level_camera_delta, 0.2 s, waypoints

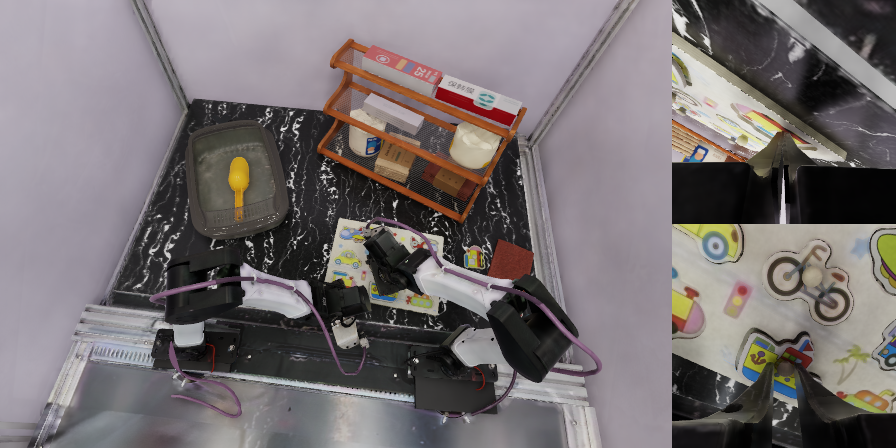R 130 946 337, -15 92 36, 93 1 36, 13. L 17 960 339, 28 87 41, -85 42 -30, 0. Camera 975, 1 88 48, 100 -1 0

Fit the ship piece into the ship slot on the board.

R499499500499501501487 L482522488491499506500
